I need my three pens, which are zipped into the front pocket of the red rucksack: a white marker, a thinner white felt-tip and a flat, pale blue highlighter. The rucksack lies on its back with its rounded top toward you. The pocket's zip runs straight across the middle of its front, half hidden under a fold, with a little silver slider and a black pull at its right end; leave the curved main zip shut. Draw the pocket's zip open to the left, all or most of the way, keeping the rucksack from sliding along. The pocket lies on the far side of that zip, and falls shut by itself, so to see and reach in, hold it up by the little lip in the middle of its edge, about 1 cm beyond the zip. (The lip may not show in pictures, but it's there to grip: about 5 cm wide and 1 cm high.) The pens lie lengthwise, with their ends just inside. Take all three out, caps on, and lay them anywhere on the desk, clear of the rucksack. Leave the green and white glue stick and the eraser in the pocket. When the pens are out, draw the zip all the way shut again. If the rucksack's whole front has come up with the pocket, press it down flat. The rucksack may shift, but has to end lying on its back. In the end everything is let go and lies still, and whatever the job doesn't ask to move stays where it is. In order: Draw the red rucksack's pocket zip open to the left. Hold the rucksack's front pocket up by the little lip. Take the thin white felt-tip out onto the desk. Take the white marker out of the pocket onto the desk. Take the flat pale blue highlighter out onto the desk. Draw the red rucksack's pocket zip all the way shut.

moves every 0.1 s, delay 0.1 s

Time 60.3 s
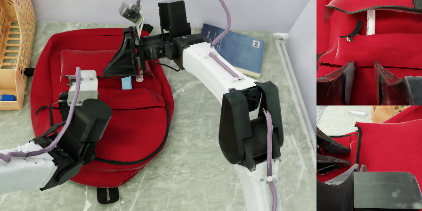C559 R487654365403514479487541590004 L474668348484539591599507514030

L508465513507499494500
L509468517509499493500
L509470521510499492500
L510473523510499492500
L510475525511499492500
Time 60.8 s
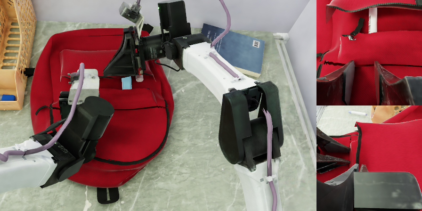C559 R487654365403514479487541590004 L474668348484541590599510513030

L510476526511499492500
L511477526511499492500
L511478525511499492500
L510479527511499491500
L510479525511499491500
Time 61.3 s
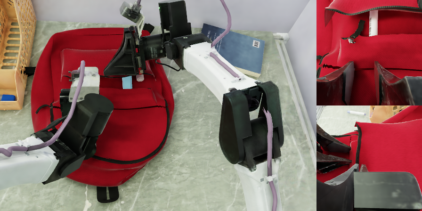C559 R487654366403515481488540591004 L474669351484540590599510514030

R499499497 L509478523511499491500
R499498497 L508478521510499492500
R499498497 L508477520510499492500
R499498497 L508478520510499492500
R499498497 L508477520510499492500
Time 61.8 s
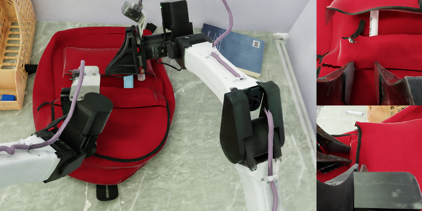C559 R488654366403515481489540591004 L474669352484540590599509513030

R499498497 L508477520510499492500
R499498496 L507478518509498492500
R498498496 L507478518509498492500
R498498496 L507478517509498492500
R498498496 L506476514509498492500
R498498496 L506474511509498492500
R498498496 L505472508509498492500
R498498496 L504470505509498492500
R498498496 L504468502509498492500
R498498496 L503466500509498492500
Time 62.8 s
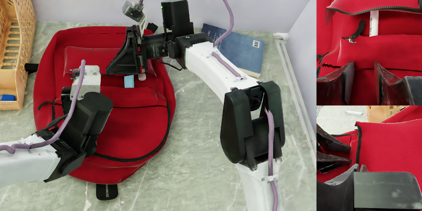C559 R488654366403515482489540591004 L474669352485540591599509512030

R499499497 L503464500509498492500
L504462501510497492500
L505460503510497491500
R501501502 L505458504511497491500
R501502503 L505455505511496491500
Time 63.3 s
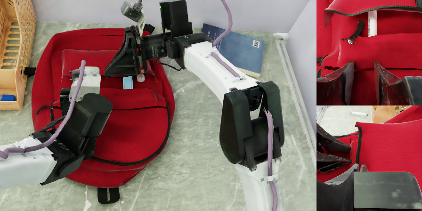C559 R487653364403513478486542590004 L474667349486541590599511511030

R501503504 L506453506511496491500
R501503505502502499496 L505457507511496491500
R501504506502503498496 L505459509511496491500
R502504507502503498496 L507461510512496490500
R501504507502503498496 L507461510512496490500
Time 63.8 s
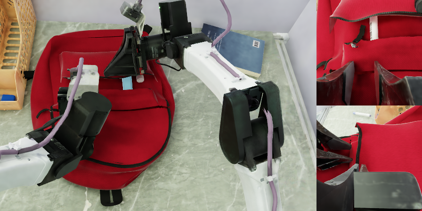C559 R487653363404512477484543589004 L473665348485541590599511511030

R501504507502503498496 L507461510512496490500
R501505507502503498496 L507461510512497490500
R501505507502503498496 L508463510511497491500
R501505507502503498496 L508471508509498492500
R501505507502503498496 L506485505506499495500
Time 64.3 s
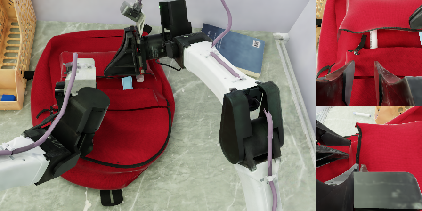C559 R487652364404513477484543589004 L474656351485534593599504515030

R501505506502503499496 L503498501
R501505505 L500505499
R500505504 L499507498
R500505502 L499508498498501502500
R500505500 L499509497497501502500
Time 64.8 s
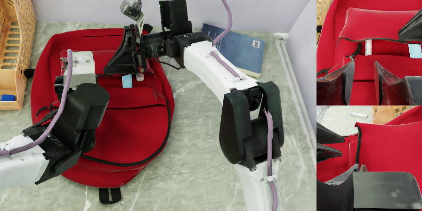C559 R487652365403513479486540591004 L475653352485531594599500516030

R501506499 L498509497497501502500
R501505498 L499509497497501502500
R501504498497500498497 L499509497498501502500
R501502497496500498497 L499508498498501502500
R501502497496500498497 L499506499
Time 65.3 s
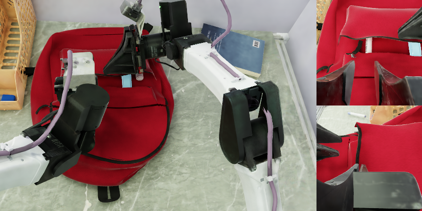C559 R487653365403513479486538592004 L475655351485532594599501516030

R501501498497500499497 L501503500
R501500498497500499497 L501503500
R501500498497500499497 L501503500
R500500498497500499497 L500502500
R500500498
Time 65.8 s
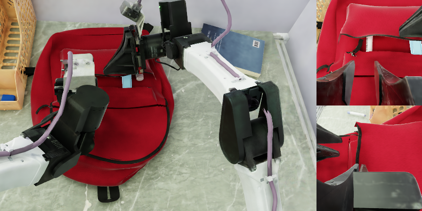C559 R487653365403514480487539591004 L475655351485532594599501515030

hold
hold
hold
hold
hold
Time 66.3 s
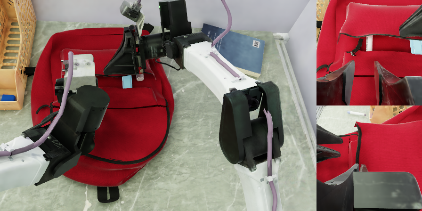C559 R487653365403515480487540591004 L475656351486533593599501515030

hold
L501506503
L503511506
L504516509500499501500
L506514511
L506504511503499498500
L506496513505499496500
L506491514506499495500
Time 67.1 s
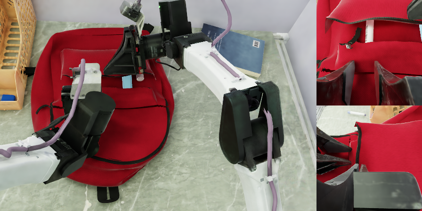C559 R487653365403515480487540591004 L475666352484537592599507514030

L506491515506499495500
L505490513505499495500
L504490514505499496500
L503491514504499496500
L503493516504499496500
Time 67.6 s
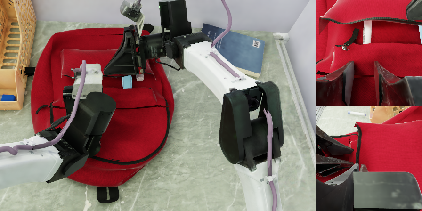C559 R487653365403515480487540591004 L476667353484536592599506515030

L503493515504499496500
L503492512504499497500
L503491510504500497500
L503491508503500497500
L503490508503500497500
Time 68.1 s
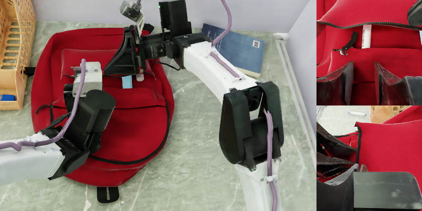C559 R487653365403515480487541590004 L476668355484535592599505515030

L503490508503499497500
L503491508503499497500
L502491506503499497500
L501494504502499498500
L500497501
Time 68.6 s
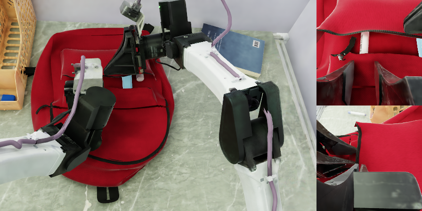C559 R487653365403515480487541590004 L477666357484534593599503515030

L500497501
L500498500
hold
L500501502
L499503504
L499504505
L499507505
L499509505
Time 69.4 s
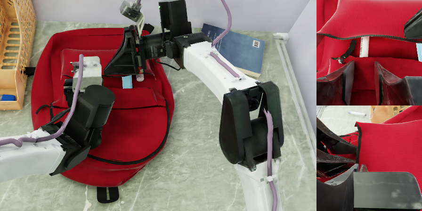C559 R487653365403515480487541590004 L476666358484533593599502516030

L500507505
L500507506
L501505507
L501504507
L501505507
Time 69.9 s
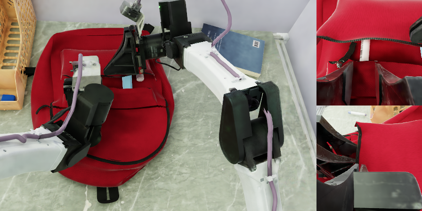C559 R487653365403515480487541590004 L476668361483533593599501517030

L501505507
L501505506
L501507505
L500508505
L500511503
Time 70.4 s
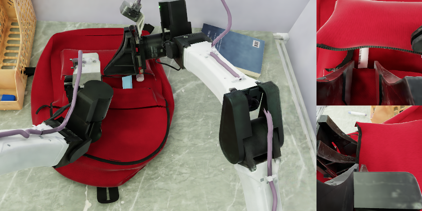C559 R487653365403514479487541590004 L476669363483533593599501517030

L500512502
L501512500
L500515499498502502500
L499517497498502503500
L499519496497502503500
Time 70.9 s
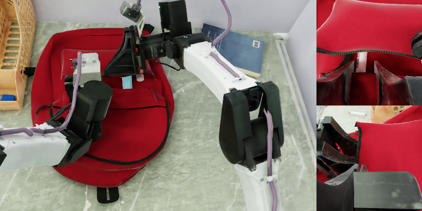C559 R487653365403514479487541590004 L476670365484530594598499517030

L500500500500500500500
L500500500
hold
hold
L499501498
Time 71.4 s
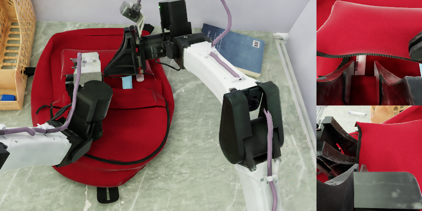C559 R487653365403514479487541590004 L477669366484529594598498517030

L498500498
L499500498
L499499499
L499498499
L499498499
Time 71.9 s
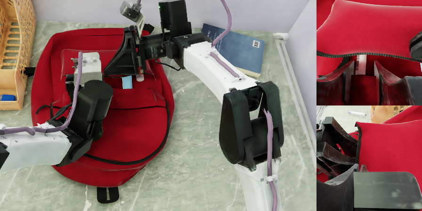C559 R487653365403514479487541590004 L476670365484530594599499517030

L499498499
L499498499
L499498499
L499498499
L500498499
L500498499
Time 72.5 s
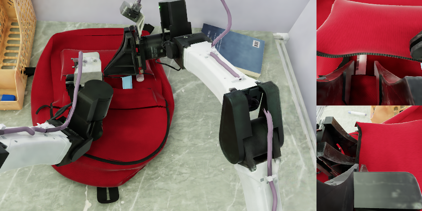C559 R487653365403514479487541590004 L476670365484530594599500517030

hold
hold
hold
L501498500
L501498500
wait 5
L501499500501500499477
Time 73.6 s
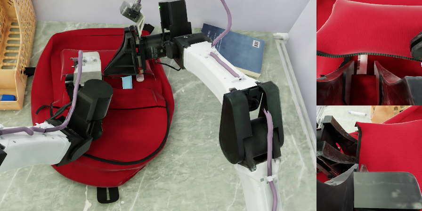C559 R487653365403514479487541590004 L476669365484531594599500517030

L500500500501500499477
L500499500501500499484
L501500500501500499494
L500500500501500499494
L500500500501500500494
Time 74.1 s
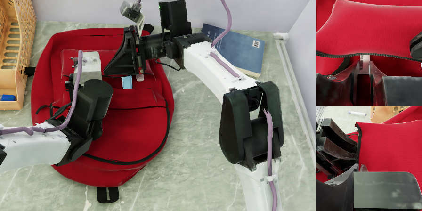C559 R487653365403514479487541590004 L476669365484530594599499517014

hold
L499502499
L500498493499500501490
L500494488497500501490
L500489484496500500490
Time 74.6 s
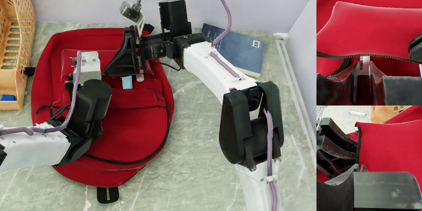C559 R487653365403514479487541590004 L476668365484530594598498517014

L501486481495500500490
L503485476490500500490
L503482473486500499490
L503479471482499499490
L504478471479500499490
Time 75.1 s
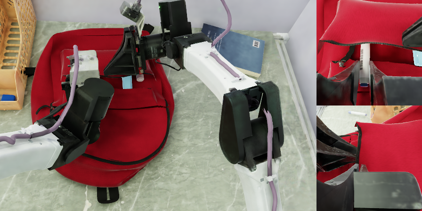C559 R487653365403514479487541590004 L477661357486539591599498517014

L505479471478500499490
L504479468478500499490
L502479467478500499490
L501479465478500499490
L500479465478500500490
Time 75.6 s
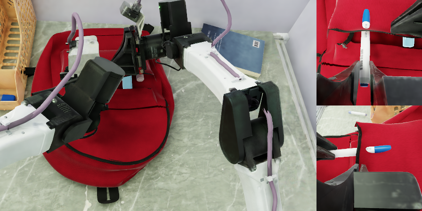C559 R487653365403514479487541590004 L480652349489559580599496517014

L499479464478500500490
L498486471483500501490
L497493479489499502490
L496499487493499503490
L496501490495500503490
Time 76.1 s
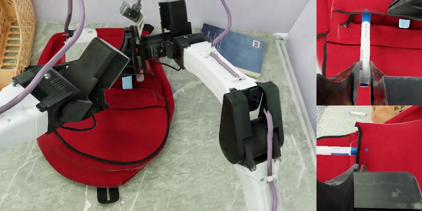C559 R487653365403514479487541590004 L481647341490571569598496518015

L497499493496500503490
L499498495497500502490
L499498497
L500501498
L499504498
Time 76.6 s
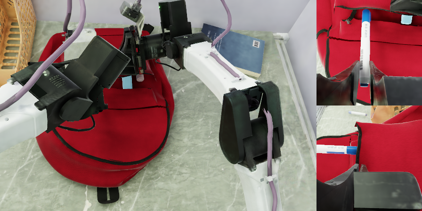C559 R487653365403514479487541590004 L480645340490573568598497518015

L499505499
L500504500
L501503501
L501503501
L501503502
L501503501
L501502501
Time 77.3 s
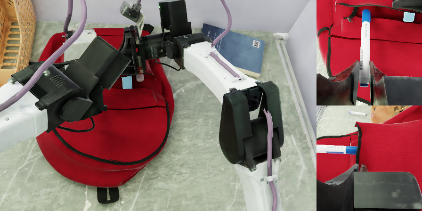C559 R487653365403514479487541590004 L480646339489574567598499518015

hold
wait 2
L495496503498500500490
L490494504495500499490
L485491506491500499490
L479491505489500499490
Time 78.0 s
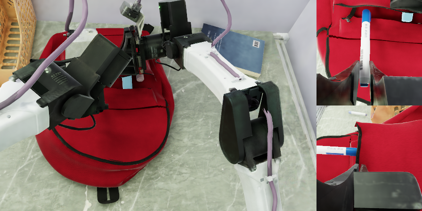C559 R487653365403514479487541590004 L480644341491575565598497518015

L476495503487501501490
L476497502487502502490
L479498503488503502490
L481500505489503501490
L482502505491502501490
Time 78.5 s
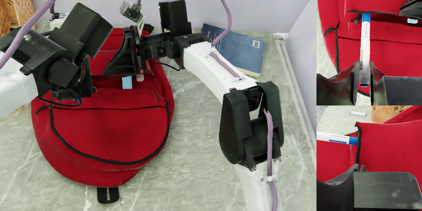C559 R487653365403514479487541590004 L474642343493583555598496519015

L484502505492502501490
L486502504493502502490
L488501504493503501490
L488501504493503501490
L487501504493502501490
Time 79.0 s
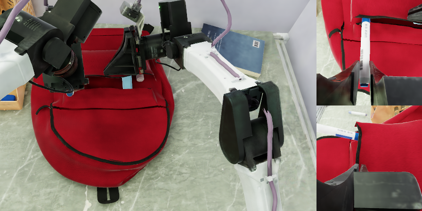C559 R487653365403514479487541590004 L471643346494587548598497519015

L489501502495502501490
L491501500497502502490
L491502500498501502490
L492501500
L492501500
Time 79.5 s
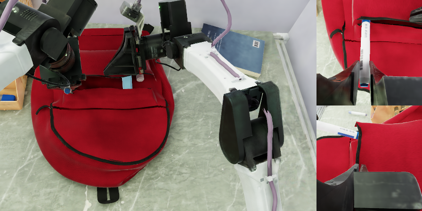C559 R487653365403514479487541590004 L470643346495589546598496518015

L492501500
L493501500
L496500500
hold
hold
